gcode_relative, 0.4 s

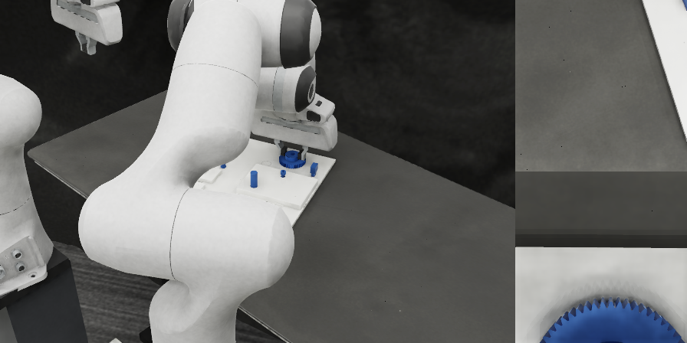R 608 69 33, 0 -1 -100, 29 -96 1, 33. L 325 400 290, -5 1 -100, -2 -100 -1, 0. Camera -382 -705 840, 62 55 -57, 66 -75 0

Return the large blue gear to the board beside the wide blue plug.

T1 G91 G1 X-0.7 Y0.0 Z0.7 A0.0 B0.0 C0.0 S0.0
